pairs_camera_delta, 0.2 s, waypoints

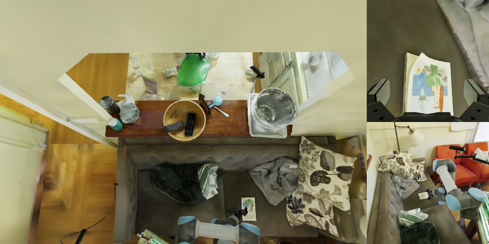R 501 740 1920, 56 -31 77, 77 -15 -62, 85. Camera 2268, 0 -27 -96

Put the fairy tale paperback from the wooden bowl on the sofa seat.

position x=-19 y=-16 z=-59 rotation rx=+0.0 ry=+0.4 rz=-0.2 grip=+1
